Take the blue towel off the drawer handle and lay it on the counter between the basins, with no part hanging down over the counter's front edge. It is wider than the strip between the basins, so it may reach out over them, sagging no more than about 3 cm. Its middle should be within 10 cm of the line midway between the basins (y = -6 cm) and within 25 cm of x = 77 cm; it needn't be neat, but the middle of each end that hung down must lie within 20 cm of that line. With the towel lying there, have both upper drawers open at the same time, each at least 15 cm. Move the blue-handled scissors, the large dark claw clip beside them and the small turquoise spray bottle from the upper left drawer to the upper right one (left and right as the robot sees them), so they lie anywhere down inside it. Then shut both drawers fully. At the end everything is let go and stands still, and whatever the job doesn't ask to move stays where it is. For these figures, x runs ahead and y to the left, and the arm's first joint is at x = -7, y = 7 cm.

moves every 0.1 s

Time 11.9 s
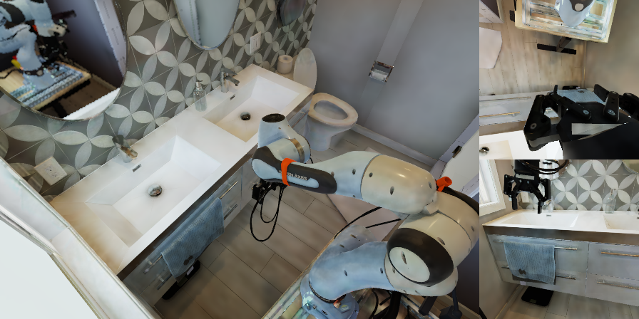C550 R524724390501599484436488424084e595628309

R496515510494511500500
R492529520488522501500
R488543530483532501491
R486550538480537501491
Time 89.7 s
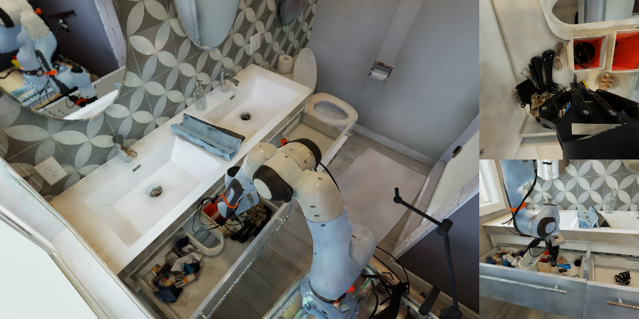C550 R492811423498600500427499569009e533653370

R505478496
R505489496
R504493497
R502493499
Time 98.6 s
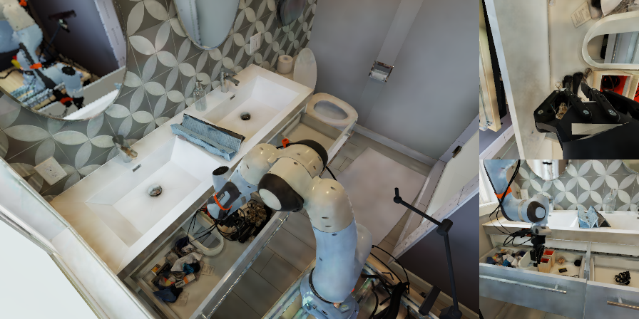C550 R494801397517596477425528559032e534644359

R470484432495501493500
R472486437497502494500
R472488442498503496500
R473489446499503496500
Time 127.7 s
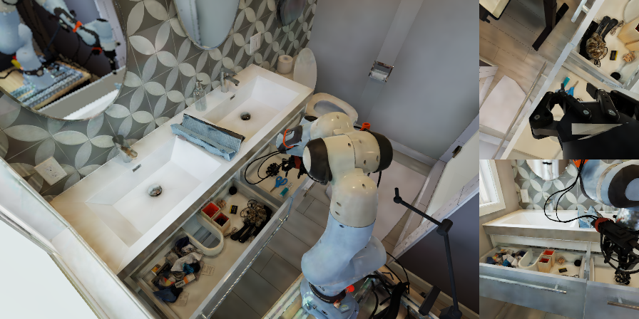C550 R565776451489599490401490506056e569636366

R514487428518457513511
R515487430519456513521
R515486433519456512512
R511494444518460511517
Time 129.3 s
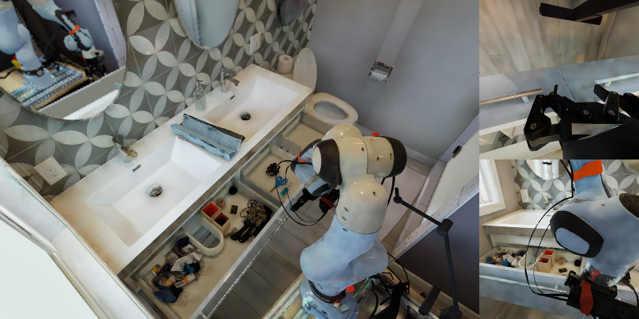C550 R567792421466594503435479427084e573633362

R501500504
R502501502
R502501500
R502501500
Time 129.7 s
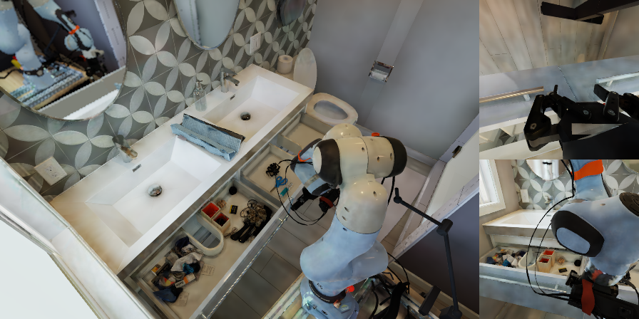C550 R567792422466594504435480427084e573633362

hold
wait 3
R496500502
R494501504
R491501507
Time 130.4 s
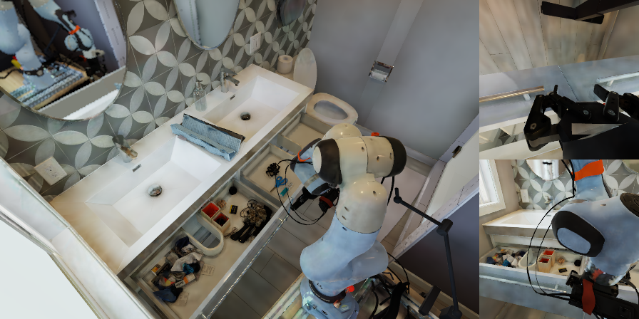C550 R567793423466594504435480426084e573633363

R490501508
R488502509
R487502510
R485502511
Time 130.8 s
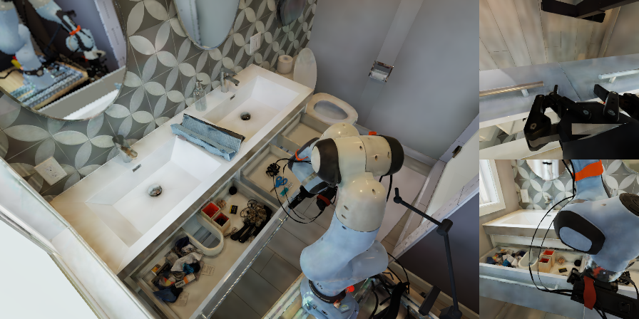C550 R565793425466594504436480426084e573634364

R483501513
R476500519
R468498525
R458497534
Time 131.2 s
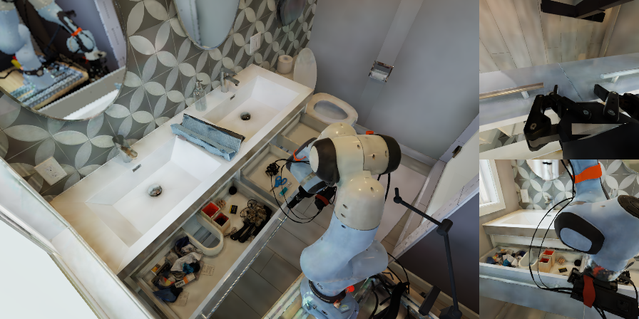C550 R564794426467594503435480427084e572635365

R448496542501500502500
R500500500500500500500
R500500500
R503498497
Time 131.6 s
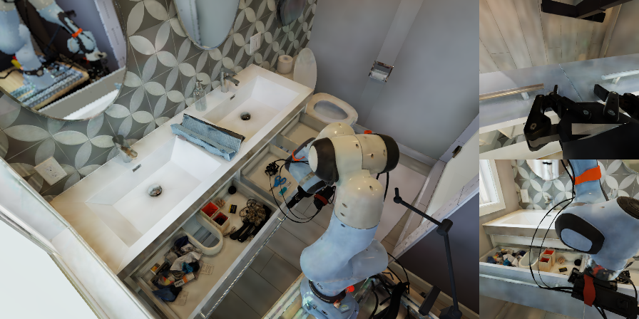C550 R563795426468595503435480427084e572635366

R503498497
R502498497
R501498497
R501498497
R501498497
R499498498
R497497500
R495497501
R492497502
R490497504
R487497506
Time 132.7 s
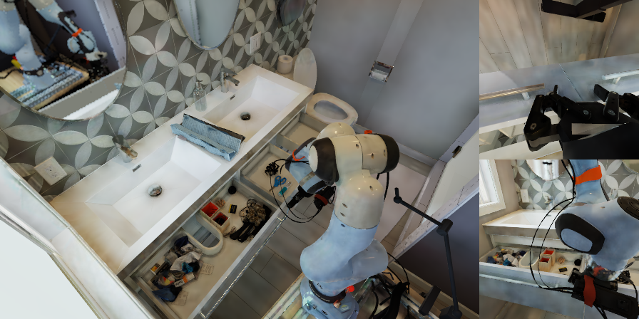C550 R564795427467594503435480427084e572635366

R484496509
R481496512
R476496516
R470496521
R462495528
R454495535
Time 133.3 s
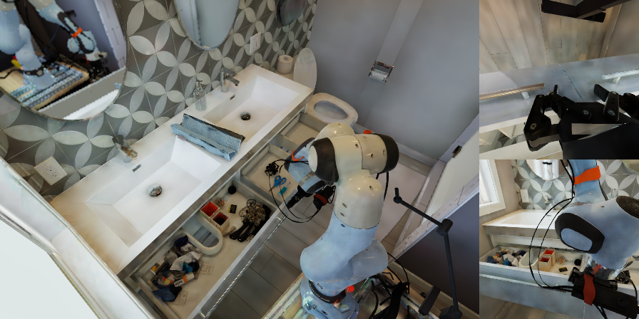C550 R563795427468595503435480427084e571636367

R443494544
R434493552
R438493548
R433493552503500504500
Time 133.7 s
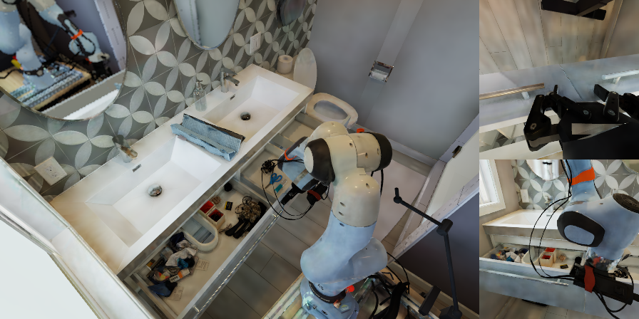C550 R556795432469595502434481427084e569637368

R442493545503500504500
R440493546504501506500
R445493542504502506500
R441493545505502507500
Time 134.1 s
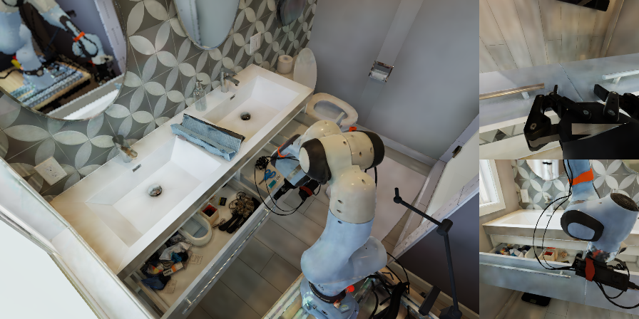C550 R549795438467594504435480427084e566639371

R437492549506502508500
R444492544505501507500
R445492543505500506500
R441492546506500507500
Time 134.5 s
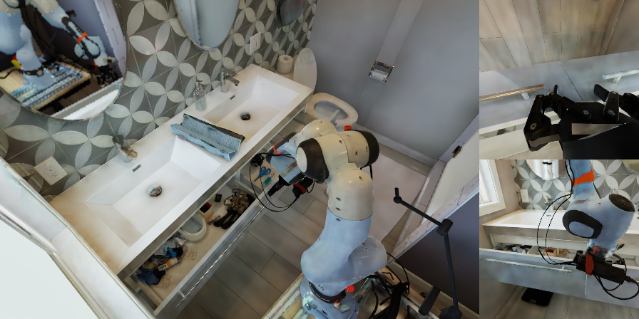C550 R541795445464593507435480427084e565641374

R436492550507501508500
R442492545506501507500
R443492544506501507500
R439492547506501507500
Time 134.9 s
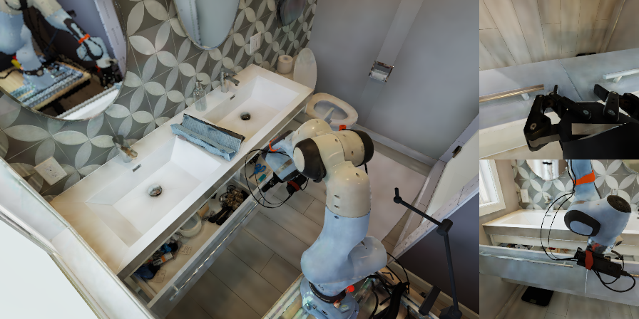C550 R534795450461591510435480427084e563644376

R435491551507501508500
R442491545506500507500
R444491544506500507500
R440491547506501507500
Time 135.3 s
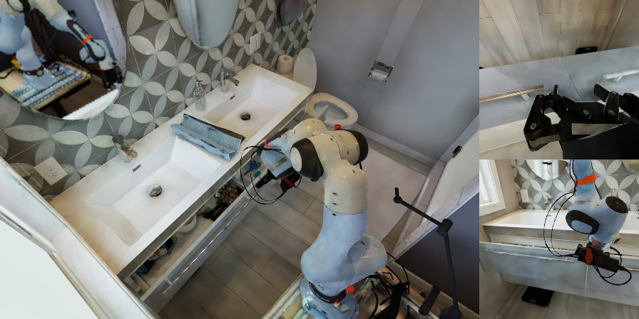C550 R526795457457589513435479427084e562647380

R436491551507501508500
R443491545507501507500
R446491542506501507500
R444491544506501506500
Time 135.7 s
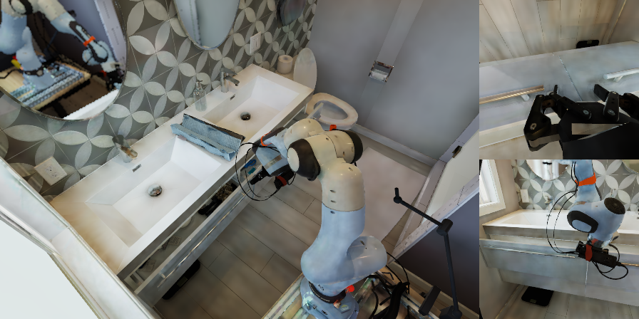C550 R519795463454587516435479427084e560650382

R442491546505501505500
R447491541504501504500
R447491541504501504500
R447491541503501503500
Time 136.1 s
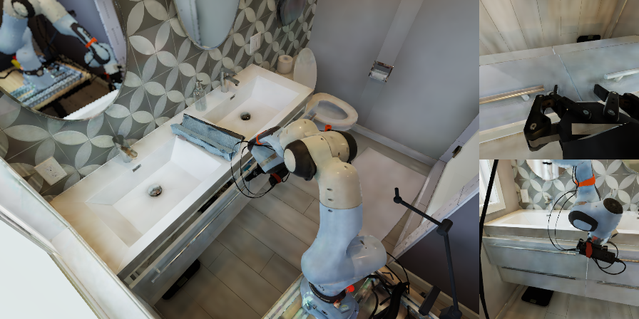C550 R512795468452586517436479426084e558653385

R454491535503501503500
R455491534502501502500
R457491532502501502500
R462491528
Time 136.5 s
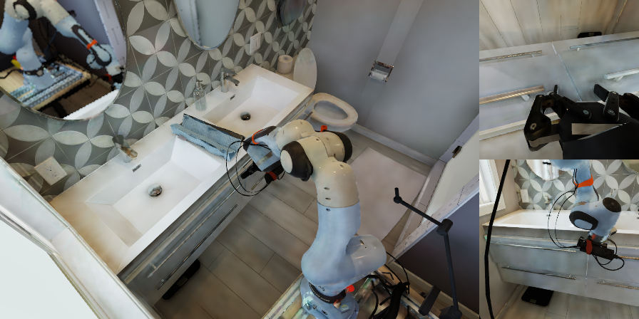C550 R507795472452586517436479426084e556656386

R463491528502501502500
R463491527
R466491525
R465491525
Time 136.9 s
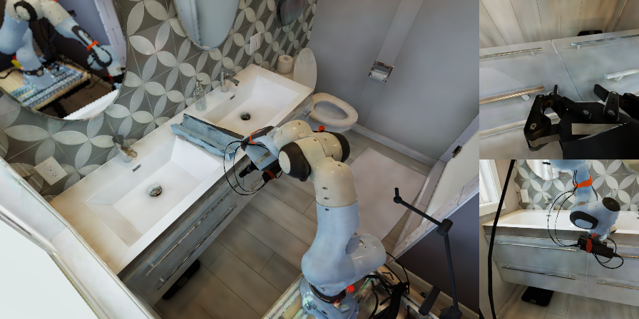C550 R505795474452586518436479426084e555657387

R465491526
R466491525
R465491526
R464491526
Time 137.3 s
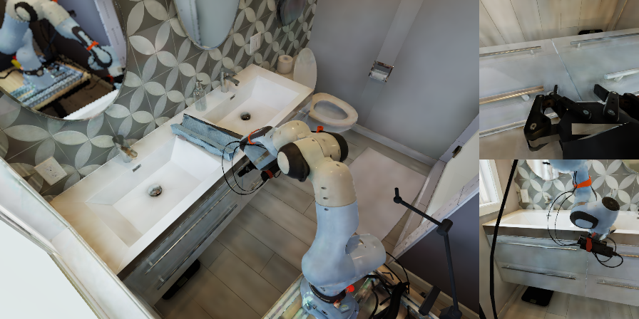C550 R503795475452586518435479427084e554658387

R465491525
R467491524502500502500
R468491523502500502500
R469491522502501503500
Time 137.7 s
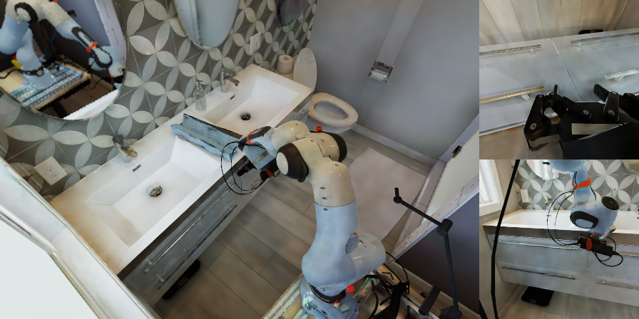C550 R503795476452586518436480426084e554658387

R469491522502501503500
R469491522502501503500
R469491522502501503500
R469491522502501503500
R469491522502501503500
R481488511502501503500
R494485501502501503500
R505481491502501503500
R517477481
R526470472
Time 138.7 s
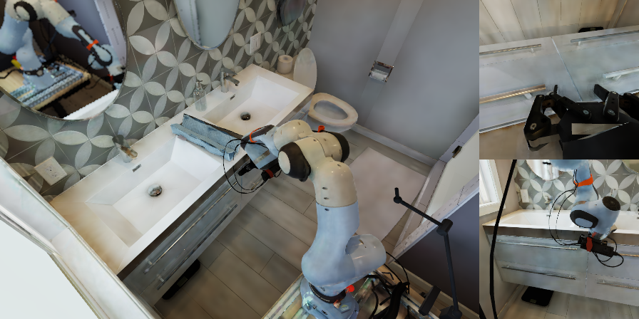C550 R505793475451585520435479427084e555656386

R532465465
R531459461
R528454459
R526452458
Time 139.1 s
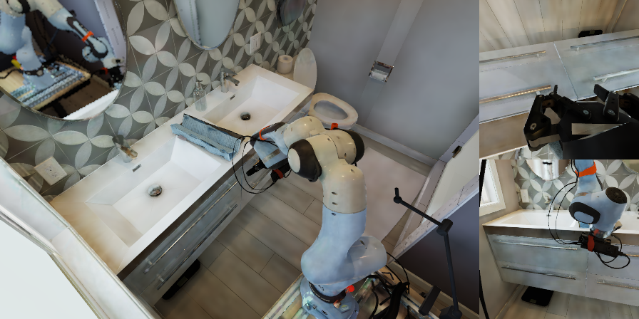C550 R515784469451585521434480427084e561646379

R527452458
R519464466
R512477474498497500500
R504488481498497500500
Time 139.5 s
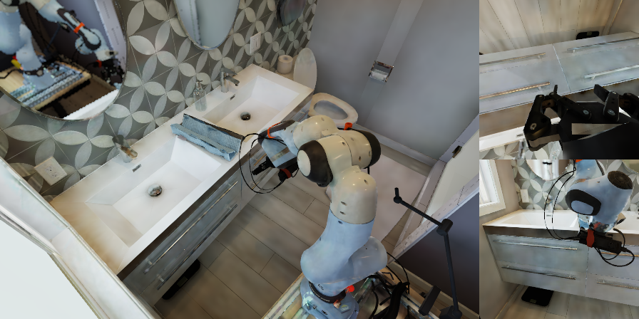C550 R521774463451584522434480427084e564638370

R500495485498498500500
R499498488
R499497490
R499496493
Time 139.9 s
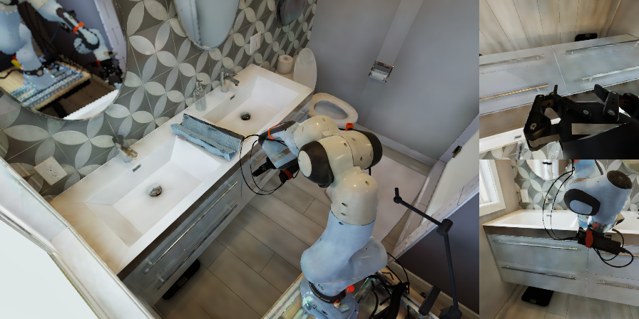C550 R521775461450584520435480426084e565638369

R499495496
R500496498
R500498499
hold
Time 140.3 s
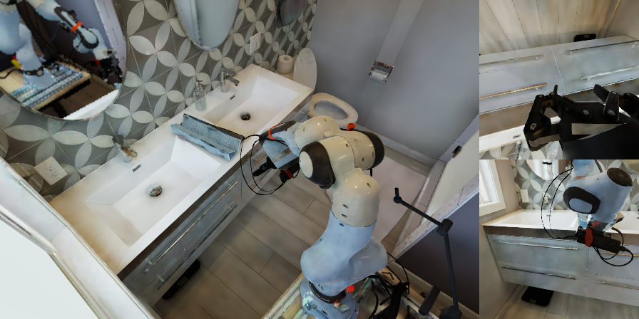C550 R521773460450584520436479426084e565637367

hold
hold
hold
hold
hold
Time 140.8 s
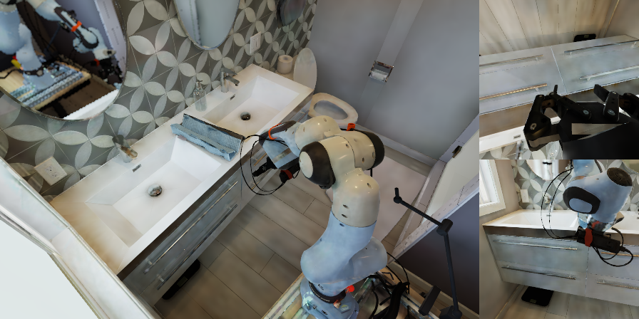C550 R521773459450584520436479427084e565637367

hold
hold
hold
hold
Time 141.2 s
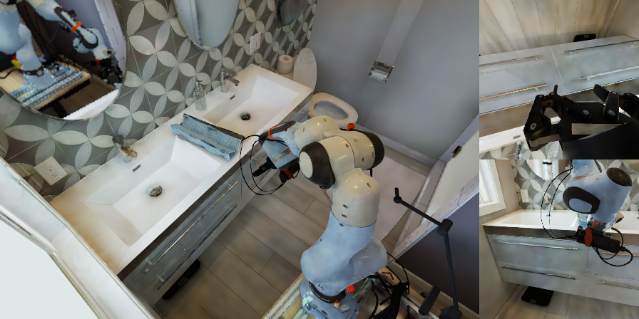C550 R521773459450584519436479426084e565637367

hold
hold
hold
hold
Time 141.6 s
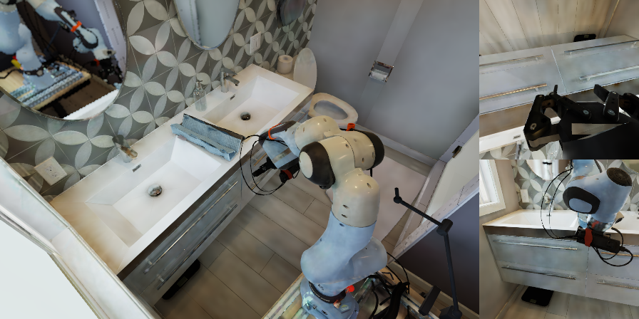C550 R521773459450584519436479427084e565637367

hold
hold
hold
hold
